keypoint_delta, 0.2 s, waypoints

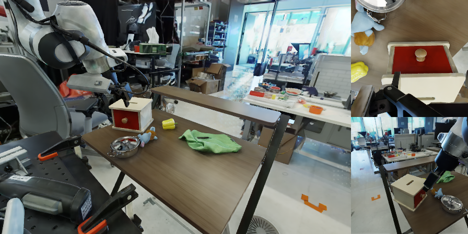R -221 239 632, 9 91 40, -97 0 22, 89. Camera 378, 2 41 91, 100 -4 0

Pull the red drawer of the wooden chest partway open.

R504514503465501508531500493
